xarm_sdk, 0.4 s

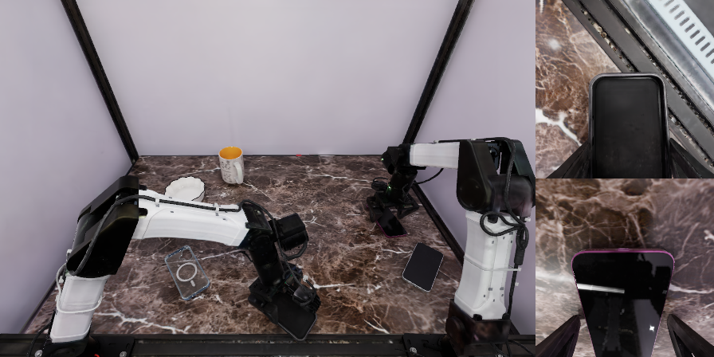R 383 -385 16, -2 0 -100, 16 -99 -1, 94. L 92 -36 35, -33 -29 -90, -78 63 8, 75. Camera -175 -1 654, 76 0 -65, 0 -100 0
right.set_servo_cartesian([383.4, -385.0, 15.5, -179.7, 1.1, 9.4])
right.set_gripper_position(850)
left.set_servo_cartesian([92.3, -35.6, 35.3, 174.8, -25.8, -126.7])
left.set_gripper_position(681)

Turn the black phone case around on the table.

right.set_servo_cartesian([383.5, -385.0, 15.5, -179.7, 1.1, 9.4])
left.set_servo_cartesian([156.0, -90.2, 54.1, 178.5, -25.1, -84.6])
left.set_gripper_position(581)
